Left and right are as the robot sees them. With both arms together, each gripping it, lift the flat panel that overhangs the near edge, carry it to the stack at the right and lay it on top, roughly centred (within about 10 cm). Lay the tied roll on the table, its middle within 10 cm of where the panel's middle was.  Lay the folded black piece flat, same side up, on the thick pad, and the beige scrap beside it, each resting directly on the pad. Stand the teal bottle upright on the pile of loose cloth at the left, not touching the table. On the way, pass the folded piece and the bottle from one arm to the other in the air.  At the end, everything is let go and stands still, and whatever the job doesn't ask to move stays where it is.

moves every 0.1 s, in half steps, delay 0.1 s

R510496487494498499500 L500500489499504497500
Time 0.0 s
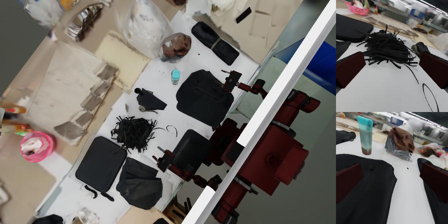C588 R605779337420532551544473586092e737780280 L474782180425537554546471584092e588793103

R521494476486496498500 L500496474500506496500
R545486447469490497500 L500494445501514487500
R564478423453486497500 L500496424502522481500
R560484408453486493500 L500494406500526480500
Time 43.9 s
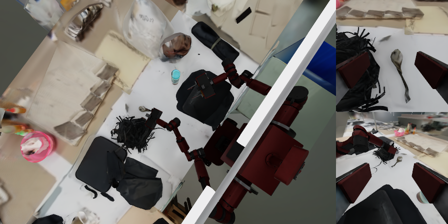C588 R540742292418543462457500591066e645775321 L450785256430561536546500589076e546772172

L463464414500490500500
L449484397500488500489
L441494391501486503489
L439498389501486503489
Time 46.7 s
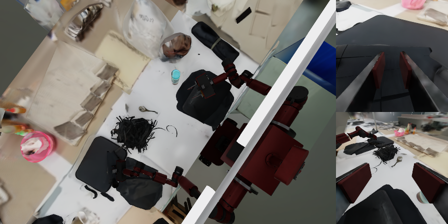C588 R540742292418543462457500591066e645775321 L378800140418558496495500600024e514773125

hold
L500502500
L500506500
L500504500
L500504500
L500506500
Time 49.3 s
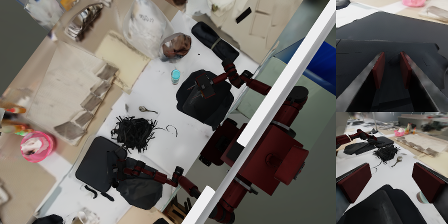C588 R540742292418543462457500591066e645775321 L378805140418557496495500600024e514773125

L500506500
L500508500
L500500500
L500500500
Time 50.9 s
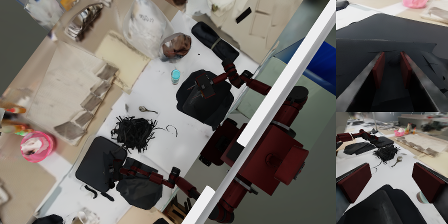C588 R540742292418543462457500591066e645775321 L368807139418556496495500600024e507766126

L476498496
L476500496
L484500497
L486500498
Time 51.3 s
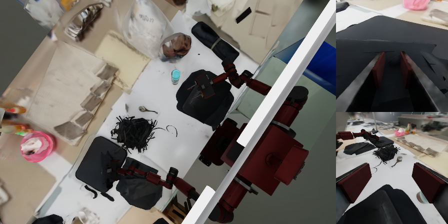C588 R540742292418543462457500591066e645775321 L363806138417555496495500600024e502761127

L483500499
L484500497
L486500498
L486500498
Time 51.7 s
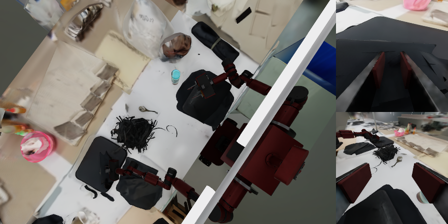C588 R540742292418543462457500591066e645775321 L360807138417555496495500600024e499758127

L486498498
L489498500
L490500498
L490502498499500502500
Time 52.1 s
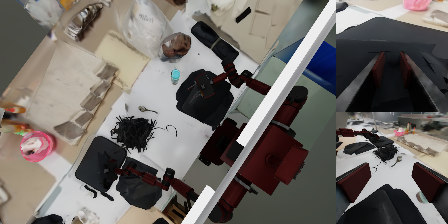C588 R540742292418543462457500591066e645775321 L357806138417555496495500600024e496754128

L490500498
L492500499
L494500499
L494500499
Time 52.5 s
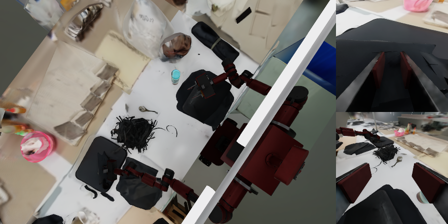C588 R540742292418543462457500591066e645775321 L356806138416555495495500600024e494751128

L494500499
L496500500
L496500498
L494500498
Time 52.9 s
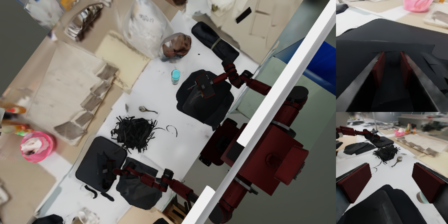C588 R540742292418543462457500591066e645775321 L355806137416555495495500600024e493749128

L494500499
L494500499
L494500499
L494500498
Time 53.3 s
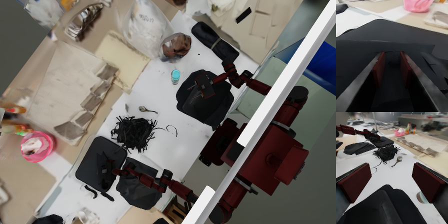C588 R540742292418543462457500591066e645775321 L353806137416555495495500600024e491746128

L496500498
L496500500
L496500500
hold
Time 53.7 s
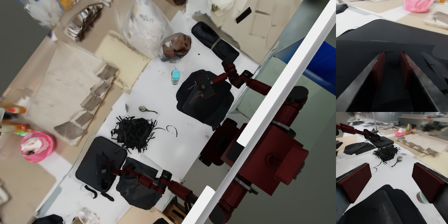C588 R540742292418543462457500591066e645775321 L352806137416555495495500600024e489743128

hold
hold
hold
hold
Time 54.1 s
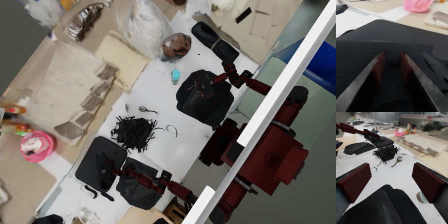C588 R540742292418543462457500591066e645775321 L352806137416555495495500600024e489743129

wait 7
L502490501
L504480500
L512460497
L517442501
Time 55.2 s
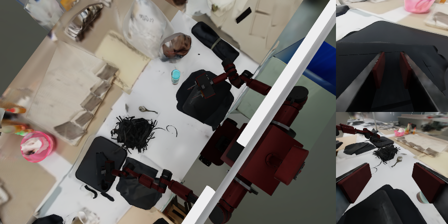C588 R540742292418543462457500591066e645775321 L353801136417555495495502600024e492748129

L537444516503502499500
L554446530501506498500
L579460550501510498500
L593468562501514498500
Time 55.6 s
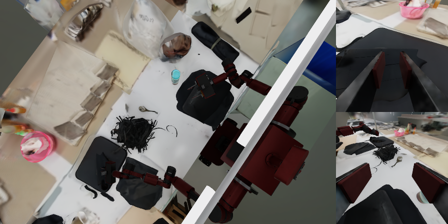C588 R540742292418543462457500591066e645775321 L364789142417555499499501600024e502760131

L599476567502514496500
L597474568502514496500
L594476574501514498500
L592478575501514498500
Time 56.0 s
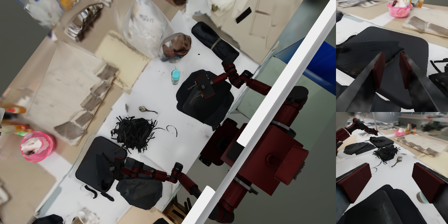C588 R540742292418543462457500591066e645775321 L384783157418557508509500600024e515772135

L588482580501514498500e548530521
L584486582501514498500
L582492586498512499511
L579494589498512499511
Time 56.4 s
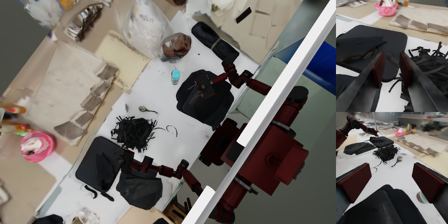C588 R540742292418543462457500591066e645775321 L400780172420558515518499598028e524777140

L576498596501512498511
L572502599501510498508
L573504604500510500511
L574504606500512500509
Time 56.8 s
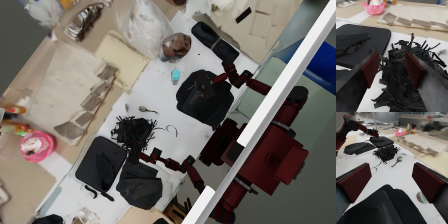C588 R540742292418543462457500591066e645775321 L416780192421558521526500597045e534779150

L573504604500512500510
L569504602500510500508
L569504602498510499510
L571504603499510497509
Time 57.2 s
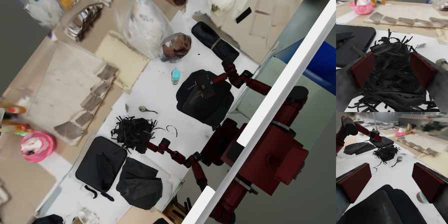C588 R540742292418543462457500591066e645775321 L431780213423558527533500594061e544779160

L564510598501510498511
L559514595500510500508e529494528
L548524591498508499506
L539530587498508499500
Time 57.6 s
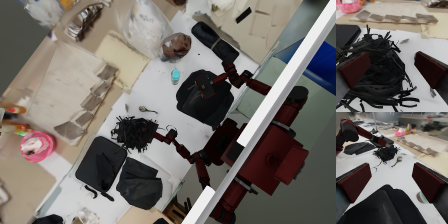C588 R540742292418543462457500591066e645775321 L444783234426559532539500592076e552777167

L528540582501506498500
L521548581499506497500
L513556575498506499500
L505558570498504499500
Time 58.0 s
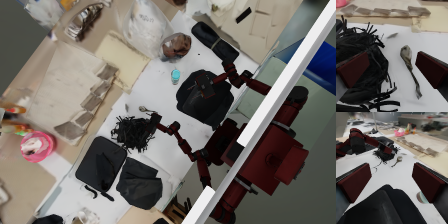C588 R540742292418543462457500591066e645775321 L449793251428561535543500590079e553775172

L500552559
L501544553498504499500
L499530537
L499514523
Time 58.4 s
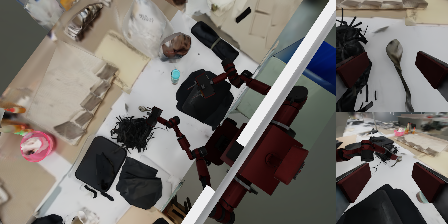C588 R540742292418543462457500591066e645775321 L450805264430562536546500589079e550771176

L500504511
hold
hold
hold
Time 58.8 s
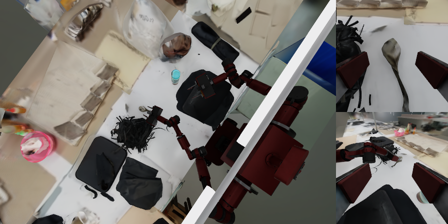C588 R540742292418543462457500591066e645775321 L450805265430562536546500589079e549770177

L495504502
L489512504501498498500
L478524510499496497500
L470532513499496497500
L463536514499494497500
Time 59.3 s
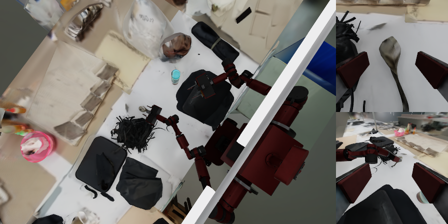C588 R540742292418543462457500591066e645775321 L447810267430563534544499590079e544766179

L461540516498494499500
L464530517498496499500
L468524514
L476514509
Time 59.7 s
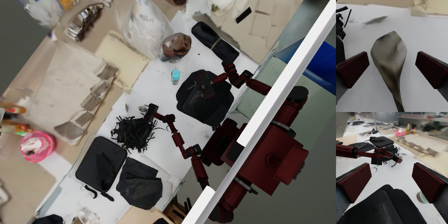C588 R540742292418543462457500591066e645775321 L440819270430565531540499592079e535758182

L483506504
L492502503500500500460
L497498503500500500460
L499498502500500500460
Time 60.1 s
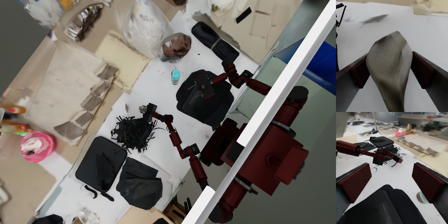C588 R540742292418543462457500591066e645775321 L438820271430565531540499592055e531754184

L500500500500500500460
L500500500499500502460
L500500500499500502460
hold
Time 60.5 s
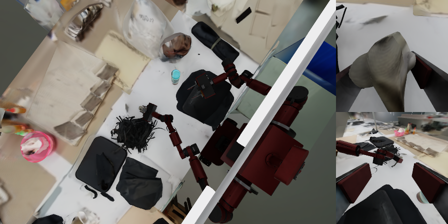C588 R540742292418543462457500591066e645775321 L438820271430564531540499592053e531753184

hold
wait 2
L503486497
L507470494
L515444487
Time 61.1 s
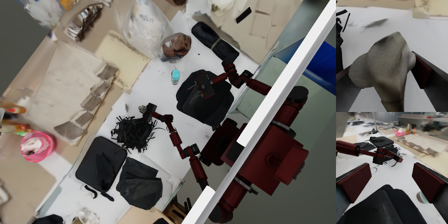C588 R540742292418543462457500591066e645775321 L437817270429564531540501592053e533755183

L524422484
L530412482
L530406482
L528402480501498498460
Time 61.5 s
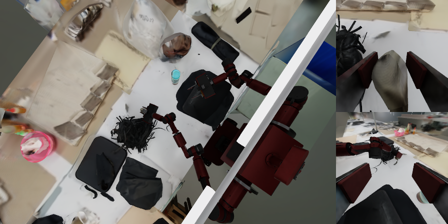C588 R540742292418543462457500591066e645775321 L443797266429564531540501592017e543761183

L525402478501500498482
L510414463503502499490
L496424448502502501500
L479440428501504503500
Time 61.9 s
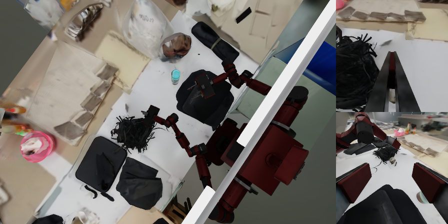C588 R540742292418543462457500591066e645775321 L446780261430564532541500591000e547762184

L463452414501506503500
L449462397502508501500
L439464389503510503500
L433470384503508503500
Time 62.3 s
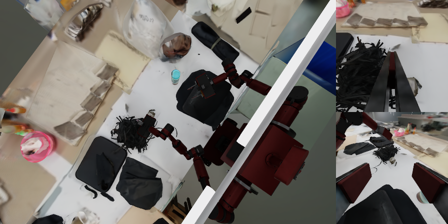C588 R540742292418543462457500591066e645775321 L437769242431562537547500588000e542766177

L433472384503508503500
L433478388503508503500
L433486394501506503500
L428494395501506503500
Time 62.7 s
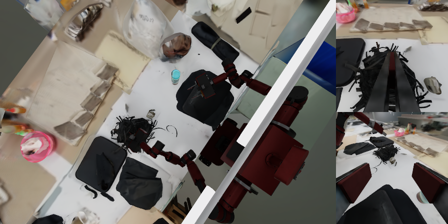C588 R540742292418543462457500591066e645775321 L423765218432560542552500585000e529770162

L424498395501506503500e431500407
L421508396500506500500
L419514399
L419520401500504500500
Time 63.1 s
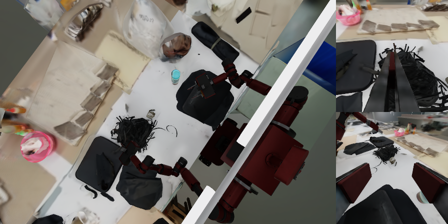C588 R540742292418543462457500591066e645775321 L408766197434560546557500582000e516770144

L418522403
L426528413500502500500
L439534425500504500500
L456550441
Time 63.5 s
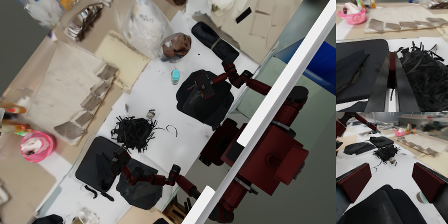C588 R540742292418543462457500591066e645775321 L390773177436560548560500580000e507766129

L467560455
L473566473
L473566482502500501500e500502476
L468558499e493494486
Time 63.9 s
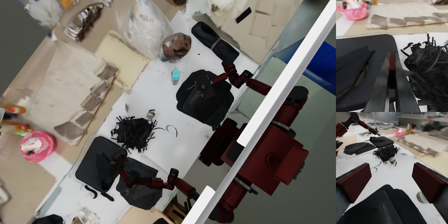C588 R540742292418543462457500591066e645775321 L384784170435559548560499580000e505765123

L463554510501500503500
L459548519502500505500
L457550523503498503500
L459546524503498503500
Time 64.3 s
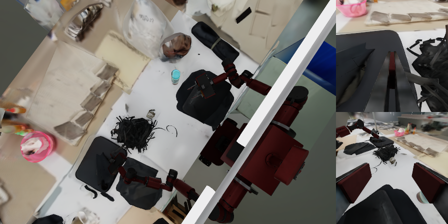C588 R540742292418543462457500591066e645775321 L376796172434557549559500580000e502762123

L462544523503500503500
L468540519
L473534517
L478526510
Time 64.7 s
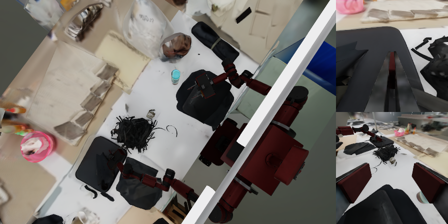C588 R540742292418543462457500591066e645775321 L369806177433556550560500580000e496753127

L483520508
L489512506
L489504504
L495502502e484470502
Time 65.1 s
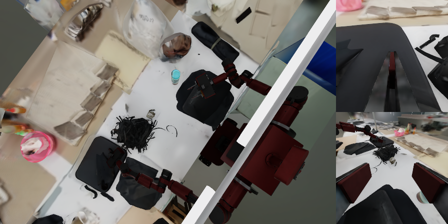C588 R540742292418543462457500591066e645775321 L367811179433555550560500580000e489742130

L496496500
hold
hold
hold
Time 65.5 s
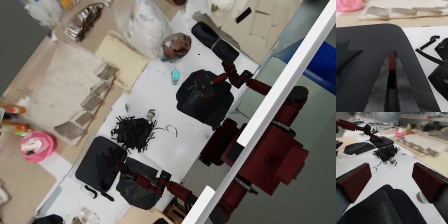C588 R540742292418543462457500591066e645775321 L366810179433555550560500580000e487738130

Le505508504
Le505508504
Le505508504
L505490498
L512478497
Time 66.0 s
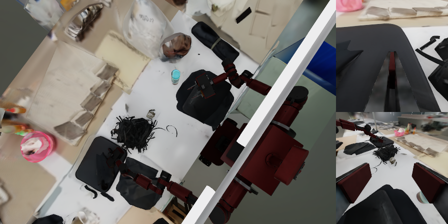C588 R540742292418543462457500591066e645775321 L366809179433555550559499581000e488740128

L527464488e552592451
L538442493
L550438496496502500514
L557434505497500497506
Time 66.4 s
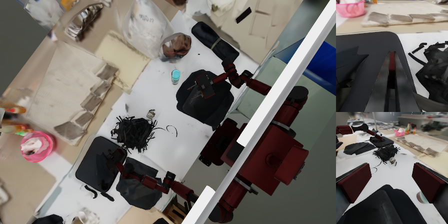C588 R540742292418543462457500591066e645775321 L373797177433555549559500581008e498758122

L573448527496500494514
L586458548493498491516
L597466562492498488526
L601464568492498488521
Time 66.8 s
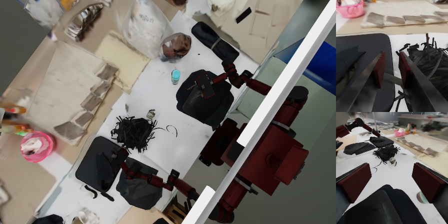C588 R540742292418543462457500591066e645775321 L387787183435560546557499582030e505765123

L602470571492498488525
L600470570492498488519
L600476572492498488525
L600480576492498488520
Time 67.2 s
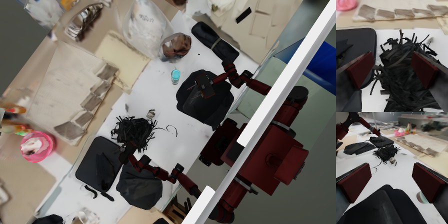C588 R540742292418543462457500591066e645775321 L410780199441570540555499584077e513770137

L601490579492498488514
L600496581491500490509
L597504582493500491500
L594512580496498489500
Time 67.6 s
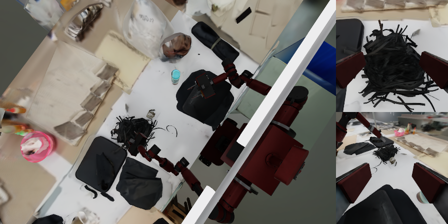C588 R540742292418543462457500591066e645775321 L428779212445576535553500585091e519770149

L595522583496498489500
L598528586493500491500
L596532585493500491500
L592530584495498491500
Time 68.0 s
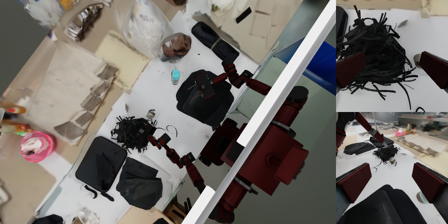C588 R540742292418543462457500591066e645775321 L447783229450581530551499586091e529770162

L586536579495500491500
L580542576497500492500
L560548563
L543552551
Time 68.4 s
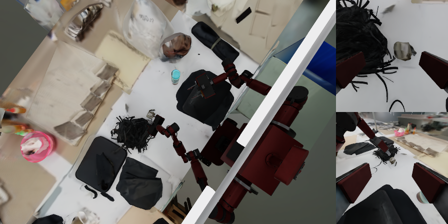C588 R540742292418543462457500591066e645775321 L464791244454584527549499587091e539770171

L527540534
L517528521
L510512513
L506504507
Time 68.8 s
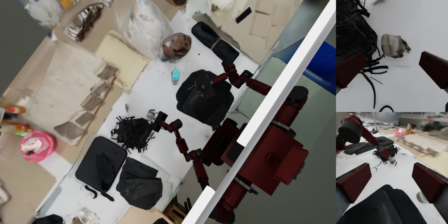C588 R540742292418543462457500591066e645775321 L468798250454585527549499587091e543771173

L503500503
hold
hold
L503500503
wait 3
L497510503501496507500
L492520508505490513500
L486536511508484521500
